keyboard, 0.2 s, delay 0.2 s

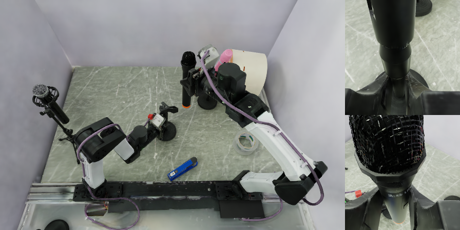R 63 558 486, -63 21 75, 77 5 64, 36. L -11 885 489, 65 11 75, 75 0 -66, 16. Camera 961, 2 86 52, 100 -2 0

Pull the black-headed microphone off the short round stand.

R> d32 f49 s5 k12 e7 l4 x36 L> a7 r4 w38 x16
